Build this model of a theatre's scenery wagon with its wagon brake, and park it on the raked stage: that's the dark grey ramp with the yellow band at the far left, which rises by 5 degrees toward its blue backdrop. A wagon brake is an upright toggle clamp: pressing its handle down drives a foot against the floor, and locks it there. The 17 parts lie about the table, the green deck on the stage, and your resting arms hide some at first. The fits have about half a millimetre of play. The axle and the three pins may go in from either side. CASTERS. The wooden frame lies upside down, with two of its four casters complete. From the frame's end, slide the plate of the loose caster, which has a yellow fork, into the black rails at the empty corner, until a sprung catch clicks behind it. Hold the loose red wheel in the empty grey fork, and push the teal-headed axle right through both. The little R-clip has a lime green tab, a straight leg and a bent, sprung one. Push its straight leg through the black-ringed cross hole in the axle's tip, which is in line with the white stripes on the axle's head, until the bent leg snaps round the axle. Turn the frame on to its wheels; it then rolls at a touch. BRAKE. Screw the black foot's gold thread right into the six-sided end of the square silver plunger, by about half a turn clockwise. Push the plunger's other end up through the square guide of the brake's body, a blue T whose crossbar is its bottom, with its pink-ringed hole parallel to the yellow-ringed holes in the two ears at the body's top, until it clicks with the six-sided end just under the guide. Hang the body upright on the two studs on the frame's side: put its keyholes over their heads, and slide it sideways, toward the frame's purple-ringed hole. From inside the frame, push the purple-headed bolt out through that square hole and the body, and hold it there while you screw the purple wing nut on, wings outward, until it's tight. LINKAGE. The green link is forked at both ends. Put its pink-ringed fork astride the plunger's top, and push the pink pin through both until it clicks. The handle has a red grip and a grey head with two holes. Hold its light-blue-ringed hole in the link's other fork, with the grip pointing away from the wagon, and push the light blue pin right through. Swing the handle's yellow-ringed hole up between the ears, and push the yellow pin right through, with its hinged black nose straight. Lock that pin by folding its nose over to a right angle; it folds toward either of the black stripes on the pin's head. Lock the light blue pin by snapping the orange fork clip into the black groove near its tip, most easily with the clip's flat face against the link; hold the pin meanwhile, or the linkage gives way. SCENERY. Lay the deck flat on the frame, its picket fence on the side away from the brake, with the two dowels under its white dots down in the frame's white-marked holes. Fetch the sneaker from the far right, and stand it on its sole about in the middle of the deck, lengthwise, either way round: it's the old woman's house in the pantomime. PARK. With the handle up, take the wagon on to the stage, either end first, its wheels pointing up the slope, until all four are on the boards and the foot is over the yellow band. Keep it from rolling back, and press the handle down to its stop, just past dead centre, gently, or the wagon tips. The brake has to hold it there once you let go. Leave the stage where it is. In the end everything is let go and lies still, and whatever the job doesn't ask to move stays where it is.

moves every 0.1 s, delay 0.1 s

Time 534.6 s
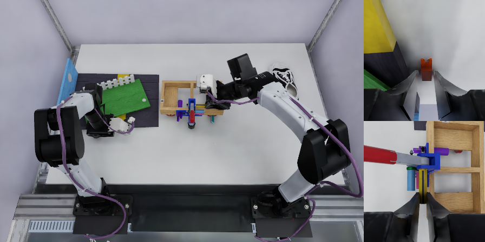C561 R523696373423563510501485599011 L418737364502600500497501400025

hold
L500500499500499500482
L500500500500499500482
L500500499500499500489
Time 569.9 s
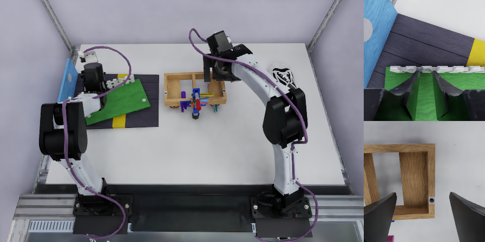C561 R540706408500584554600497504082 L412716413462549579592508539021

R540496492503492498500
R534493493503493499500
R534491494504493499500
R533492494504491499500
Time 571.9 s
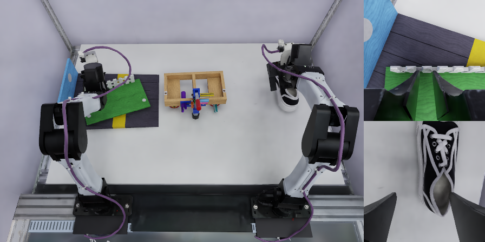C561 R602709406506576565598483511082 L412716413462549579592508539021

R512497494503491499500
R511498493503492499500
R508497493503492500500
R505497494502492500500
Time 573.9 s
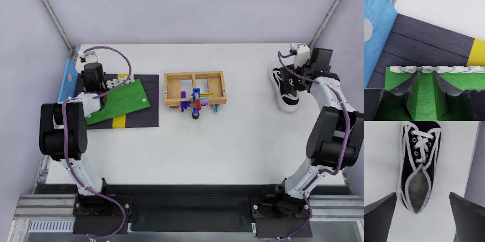C561 R611708405501572569596480519082 L412716413462549579592508539021

R501503500
R501503500
R501503500
R501503500
R501502500
R501502500
R501502500
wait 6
L499501502
L498502505
L497503507
L497503510
L497499513
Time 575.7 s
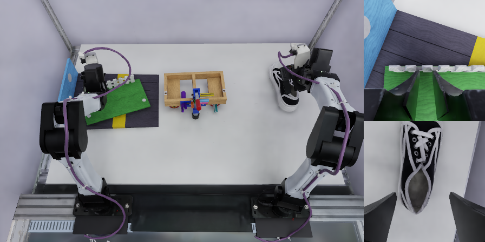C561 R611708404501572569596480519082 L411719412462551577592509539021

L497494516
L497489517504501501500
L497486517505501501500
L497486515505500501500
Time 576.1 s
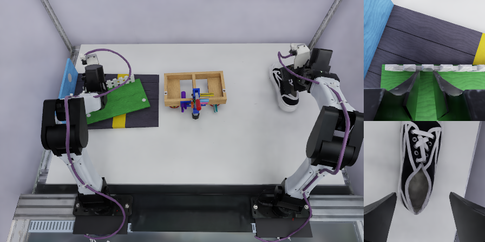C561 R611708404501573569596480519082 L411722413463553576592510538021

L497486513505500500500
L497486512505500500486
L498486512505500500486
L497486511505499501490
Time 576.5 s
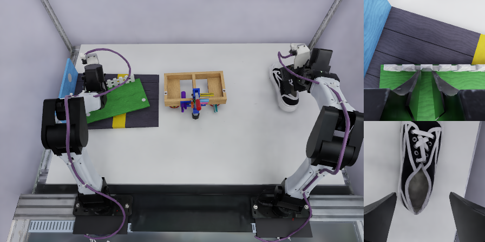C561 R611708404501573569596480519082 L411722414464553577592509537005

L497487510504499501500
L498490507503499501500
L498493504
L499497501
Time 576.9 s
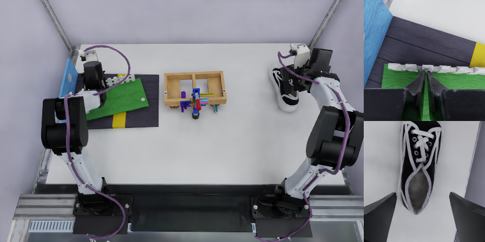C561 R611708404501573569596480519082 L410719417464550579592508537004

hold
hold
hold
hold
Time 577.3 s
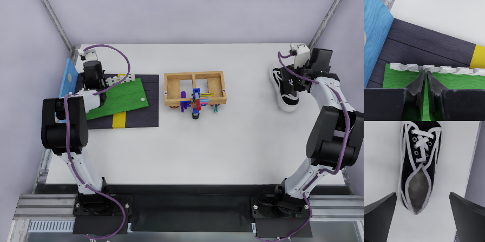C561 R611708404501573569596480519082 L410719417463549579592508538004

hold
hold
hold
hold
L502497498500501500510
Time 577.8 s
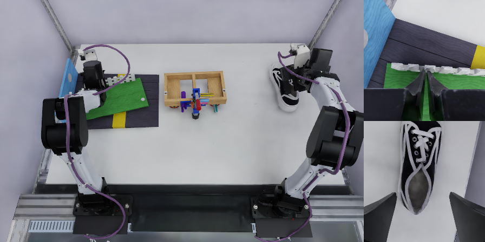C561 R611708404501573569596480519082 L410719417463549579592508539004

L502494497500501500510
L503489497500501500513
L503484498500501499506
L503483501500502499505
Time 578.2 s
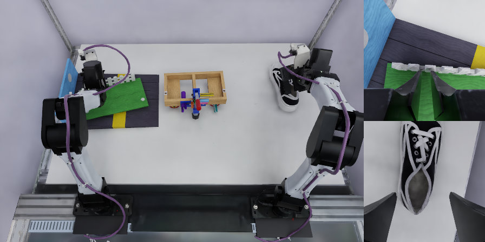C561 R611708404501573569596480519082 L410718417462549578592509539017

L502482505500503499500
L503484504501503499500
L503489503500504499500
L503496502499505499500
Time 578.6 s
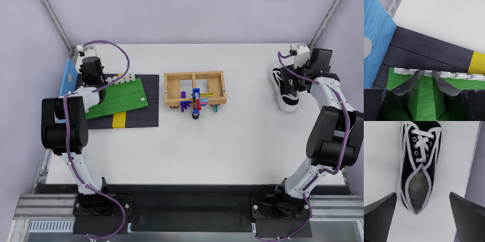C561 R611708404501573569596480519082 L410715419462548579592509538020

L502498503498505499500
L502499505498506499500
L502502506497506499500
L503507503496506498500
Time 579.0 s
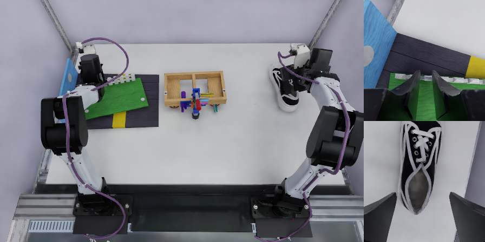C561 R611708404501573569596480519082 L409711422464546581593509536020

L503511500495505498500
L503513497495504498500
L503512496495503498500
L503511496496503498500
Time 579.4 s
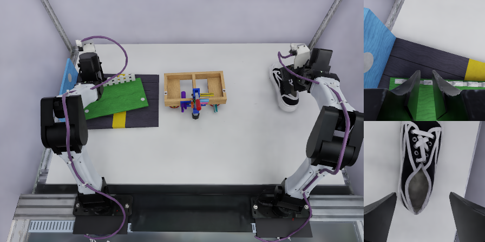C561 R611708404501573569596480519082 L409712423466546582594509534020

L503511496496502498500
L503510496496502498500
L502508497497501499500
L501505497
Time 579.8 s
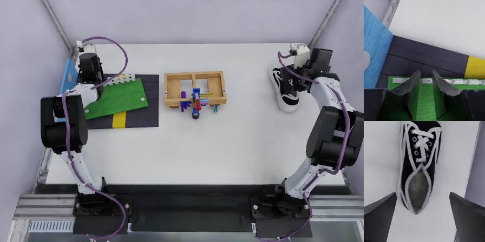C561 R611708404501573569596480519082 L410713422468548581594508533020

L500502499
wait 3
L500501500500501500500
L500502501
L500504502
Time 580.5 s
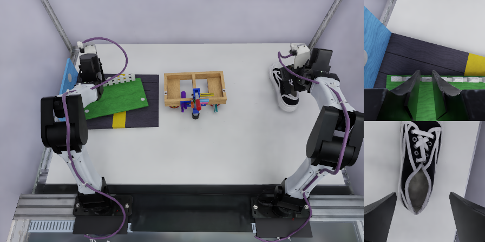C561 R611708404501573569596480519082 L410714422469550581595508532020

L500506501
L501508501
L500507501
L500508501
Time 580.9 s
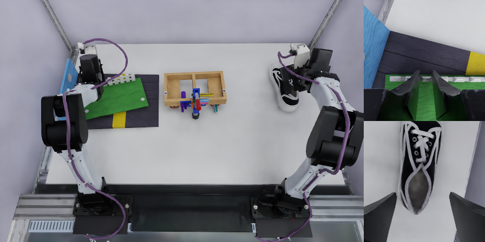C561 R611708404501573569596480519082 L410716422469551580595508531020

L500508501
L500509500
L500507499
L500505499
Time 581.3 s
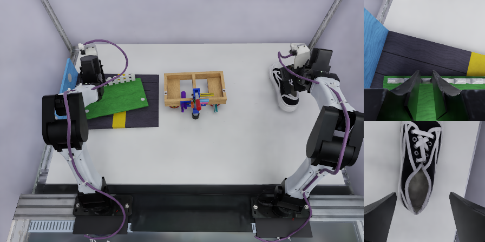C561 R611708404501573569596480519082 L410718422469551580595508531020

L500503499501501500488
L501503499501501500488
L501503499501501501491
L500503498500501501492
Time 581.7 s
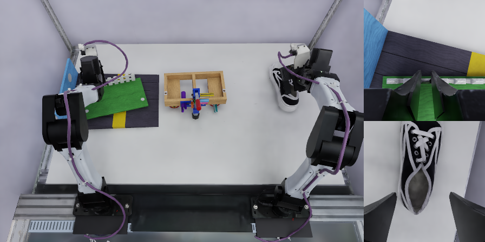C561 R611708404501573569596480519082 L410718422469550581595508531016

L500503498500500500492
L500503498
L500503498
L500503498
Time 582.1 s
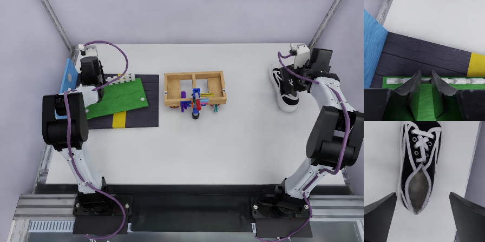C561 R611708404501573569596480519082 L410718423469549582595508531016

L500503498
L500504498
L500503498
L500503498
L500503498
L500503498
L500503498
L500503498
L500503498
L500503498499500500514
L500504498
L500504498
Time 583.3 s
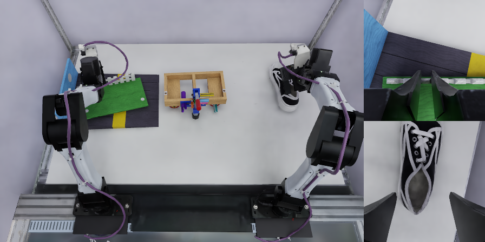C561 R611708404501573569596480519082 L410718422469549582595508531019

L500503499499500500496
L500503499
L499503499
L500503499498500500488
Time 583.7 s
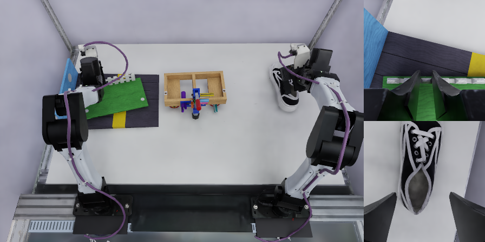C561 R611708404501573569596480519082 L409718422469549582595508531019

L500504499498500500489
L500504499498500500492
L500503499498500500492
L500503499498500500492
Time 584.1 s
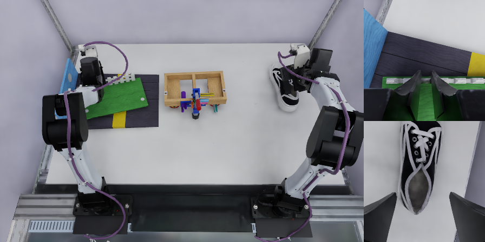C561 R611708404501573569596480519082 L410718422470549582595508531016

L500503499
L500503499
L500503499
L500503499
L500503499
L500503499
L500503499
L500503499
L500503499
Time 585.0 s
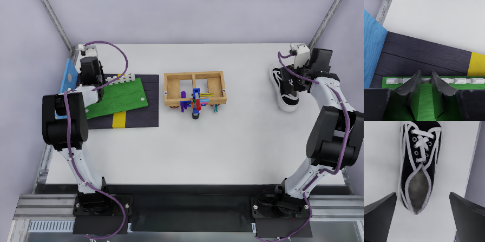C561 R611708404501573569596480519082 L410718423470550581595508531016

L500503499
L500498499
L499493499
L500487500500501500490
L500482500501502500490
L502474502503505499490
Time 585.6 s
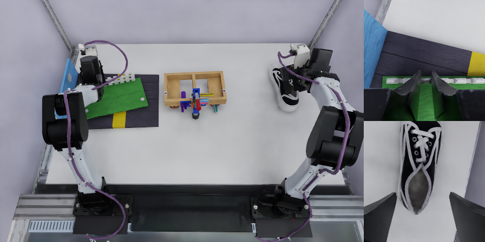C561 R611708404501573569596480519082 L410718422470551581595508530016

L503467503504507498490
L503467503504507499490
L503467504506505499490
L502467505507503500490
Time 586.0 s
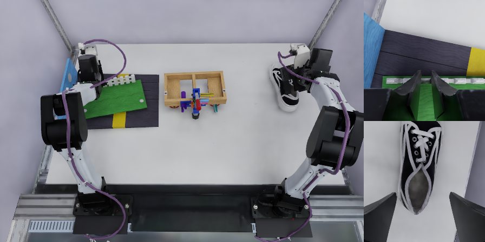C561 R611708404501573569596480519082 L410719422474555579596508526016

L502467506508502500490
L502467506508502500490
L502467506509502500490
L501467507509501500490
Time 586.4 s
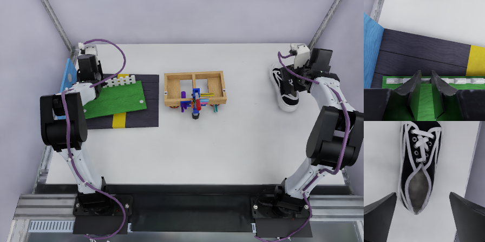C561 R611708404501573569596480519082 L410719421475557578597508525016

L500468509510501500490
L499470511511500500490
L499476511510500500490
L499484511508500501490
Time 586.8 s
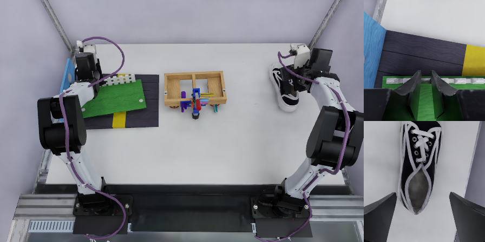C561 R611708404501573569596480519082 L410713421476554581597507524016

L500490509506500501490
L500494507504500500490
L500497505
L500499503
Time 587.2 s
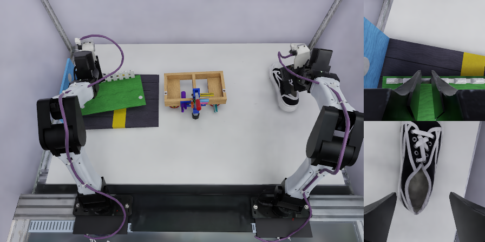C561 R611708404501573569596480519082 L410711423476550583597506524016

hold
hold
L500502501
L500502500
L500503500
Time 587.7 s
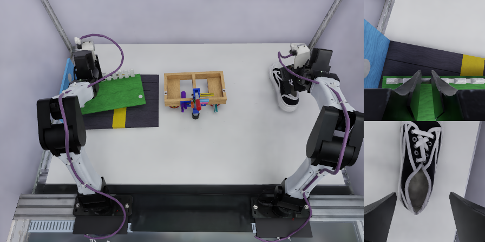C561 R611708404501573569596480519082 L410710423476549584597506524016

L500504500
L500504499
L500504499
L500504499
L500504499
L510493505499503499490
L521481510500506498490
L530471515500509498490
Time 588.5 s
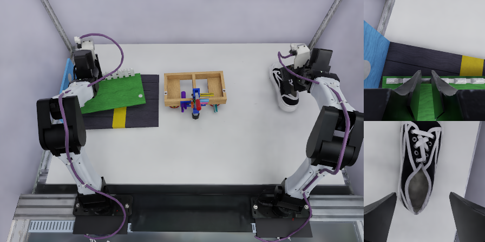C561 R611708404501573569596480519082 L410708424476548584597506524016

L537469515499510497490
L543474512497512497490
L544479509495512496490
L546488505494510497490
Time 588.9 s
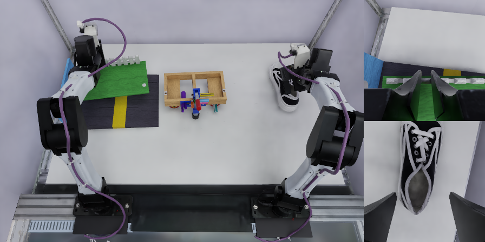C561 R611708404501573569596480519082 L419695431485543589599503515016

L548495503493507497490
L541505499492505498490
L543511498492502498490
L540512497493499499490
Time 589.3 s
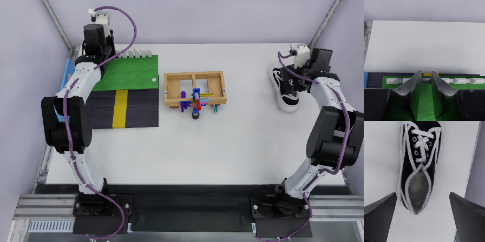C561 R611708404501573569596480519082 L434688435496544590600501504016

L536511497494498499490
L539509498495497499490
L540507498496497499490
L534506499496496500490
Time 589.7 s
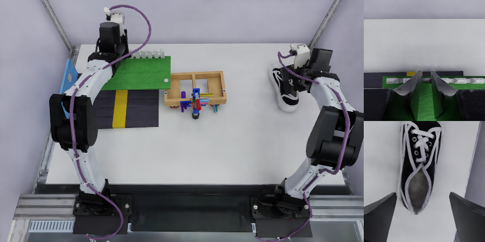C561 R611708404501573569596480519082 L446688436497546589600500503016

L537507498496496500490
L538508497496495500490
L533509497496495500490
L536510497496495501490
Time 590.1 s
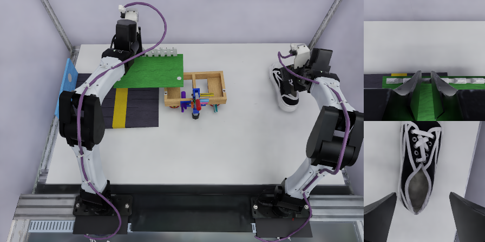C561 R611708404501573569596480519082 L458687437498546589600500502016

L537510497496495501490
L532509497497495501490
L535509496497495501490
L536509495497495501490
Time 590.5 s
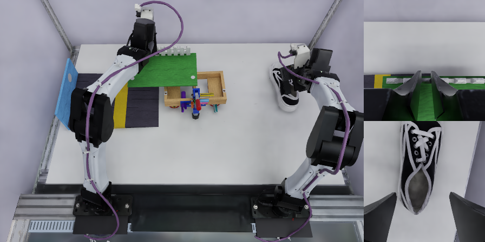C561 R611708404501573569596480519082 L472687438499546589600499502016

L532508497497495501490
L535509496497495501490
L535510495496495502490
L531510496496495502490
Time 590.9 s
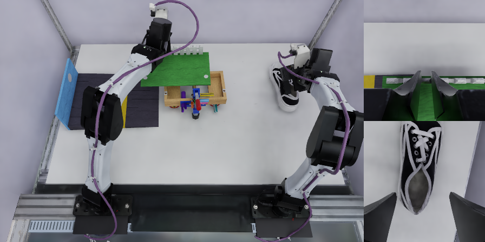C561 R611708404501573569596480519082 L483687439499546589600498502016

L528512493496495502490
L522514490496495503490
L516515490496495503490
L510513491497495503490
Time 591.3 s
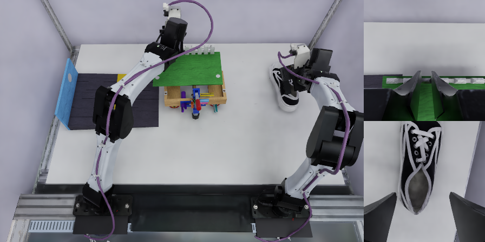C561 R611708404501573569596480519082 L493688439499546589600498502016

L506513490497495503490
L503513489497495503490
L502514489498495503490
L501513491498496502490
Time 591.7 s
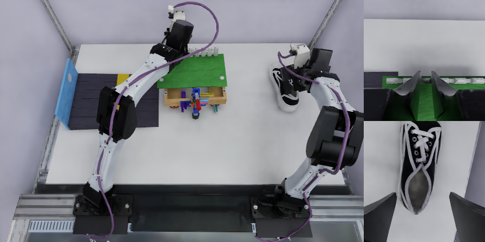C561 R611708404501573569596480519082 L497689438498547588600498503016

L501516490497496503490
L500518489497497503490
L500519488497497503490
L501520487497497503490
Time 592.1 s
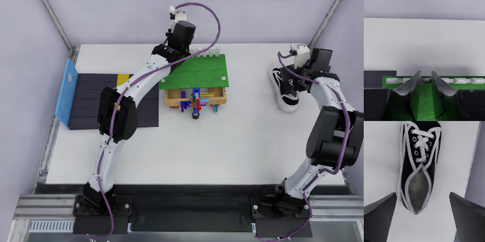C561 R611708404501573569596480519082 L498690437497547588600499504016

L501513489499497502490
L500505492500497501490
L499502494501496501490
L497500495501496501490
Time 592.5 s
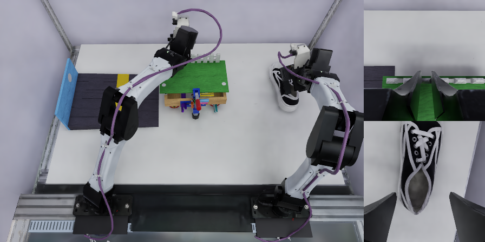C561 R611708404501573569596480519082 L499694435497550587600500503016

L497500495501496501490
L498499494501497501490
L498500495
L499498495
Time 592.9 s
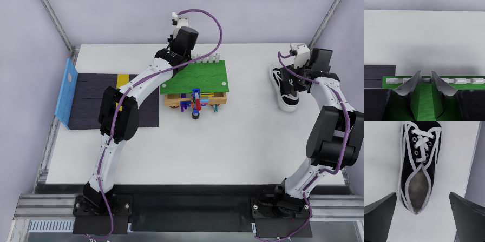C561 R611708404501573569596480519082 L498695435495550587600501505016

L499493497
L498491499
L498491500
L498491500
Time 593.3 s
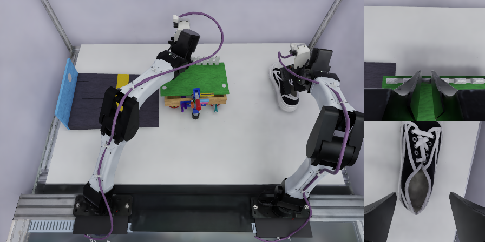C561 R612708404501573569596480519082 L498696434494550586600502506016

L499493500
L499497500
L500500501
L500503501
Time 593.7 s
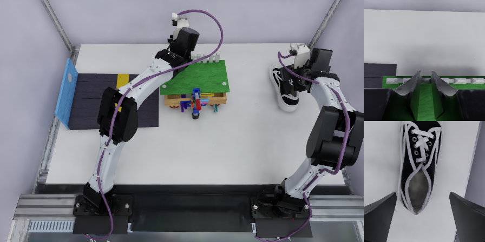C561 R612708404501573569596480519082 L498693434494548587600501506016

L500504501
L500504500
L500504500
L501504500
L500504500
L501504500
L500504500
L501503500
L501503500
L501505499
L501507498
L502509496500500500490
L502510496
L502507495
L504501496503500498490
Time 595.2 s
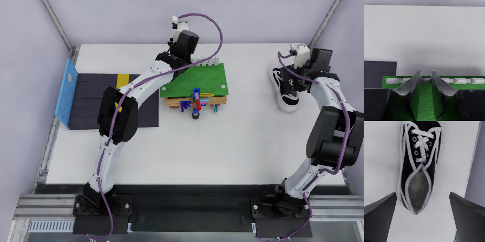C561 R612708404501573569596480519082 L498698433493550586600503506016

L505495497504500498490
L504490498504499498490
L503488498503500499490
L501489498503499499490
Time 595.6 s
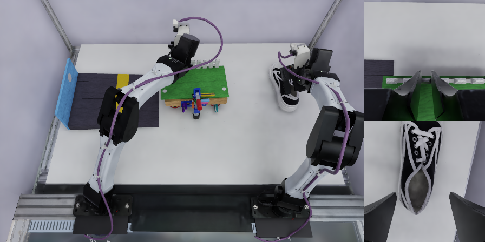C561 R612708404501573569596480519082 L499700432494550586600502506016

L500489499503499499490
L500489499503499499490
L500489499
L500490499
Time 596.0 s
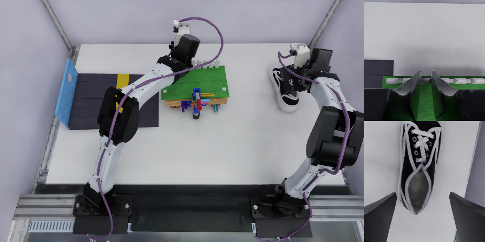C561 R612708404501573569596480519082 L499699432494549587600502506016

L500492500
L500497500
hold
L500504500
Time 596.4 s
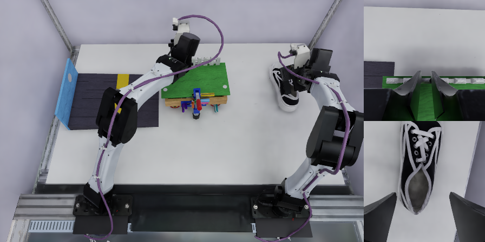C561 R612708404501573569596480519082 L499696432494547588600500507016

L500504500
L500503500
L500503500
L500503500
L500503500
L500503500
L500503500
L500503500
L500503500
L500503500
L500503500
L500503500
L500503500
L501503500
L502503500
L502503500
L503504500
L503503500
L503503500
L503503500
L503503500
L503503500
L502503500
L501503501
L501502501
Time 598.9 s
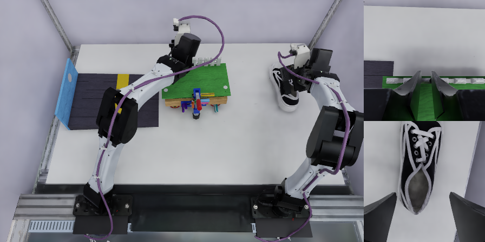C561 R612708404501573569596480519082 L499697431494547588600500506016

hold
hold
hold
hold
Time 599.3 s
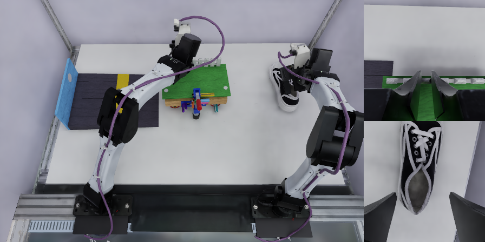C561 R612708404501573569596480519082 L500697432494548588600501507016

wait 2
L499500501502500500490
L499502501
L499503500
L499505500503500500490
L499508500
L498509499
L499507500
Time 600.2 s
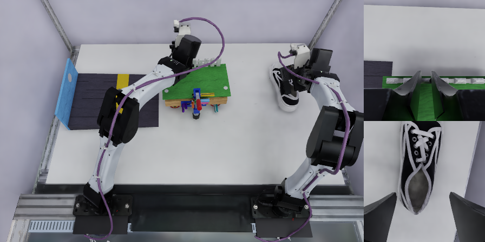C561 R612708404501573569596480519082 L500699432494547588600500507016

L499506500
L499506500
L498508499
L497508499
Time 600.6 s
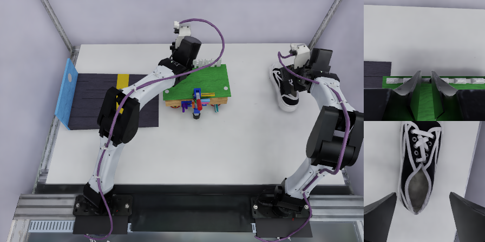C561 R612708404501573569596480519082 L500699432494546589600500507016

L497507499
L496506499
L496506499
L496506499
